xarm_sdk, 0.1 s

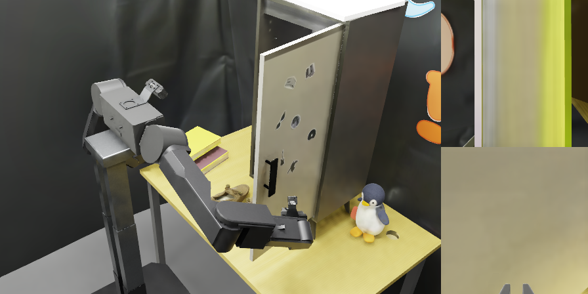R 292 -474 361, 49 85 -20, 86 -50 0, 7. L 369 408 100, 97 -22 0, 0 0 -100, 35. Camera -552 -1254 1394, 49 66 -56, 80 -59 0
right.set_servo_cartesian([292.3, -474.1, 360.6, -178.9, -78.3, 58.6])
right.set_gripper_position(56)
left.set_servo_cartesian([368.6, 408.3, 99.7, -90.0, 0.0, -102.8])
left.set_gripper_position(295)

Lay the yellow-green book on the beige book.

right.set_servo_cartesian([292.2, -474.1, 360.7, -178.7, -78.4, 58.3])
right.set_gripper_position(48)
left.set_servo_cartesian([372.4, 412.3, 105.4, -89.0, 0.3, -102.2])
left.set_gripper_position(0)
